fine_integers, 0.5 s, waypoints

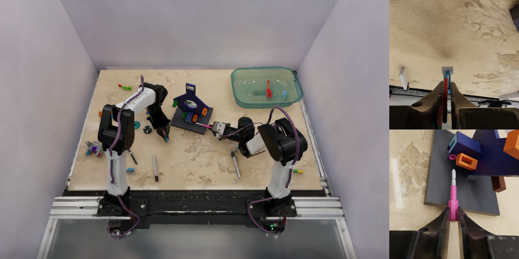R 360 -66 45, 43 88 -22, 82 -27 51, 12. L 304 145 51, -25 -13 -96, 49 -87 -1, 8. Camera -155 12 954, 48 0 -87, 0 -100 0
36033,-6607,4466,-14946,-16348,-16961,1239,30445,14525,5105,29528,7755,-4206,826

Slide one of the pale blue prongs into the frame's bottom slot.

36048,-6614,4481,-14947,-16344,-16967,0,30680,14334,6716,29885,6699,-2681,0
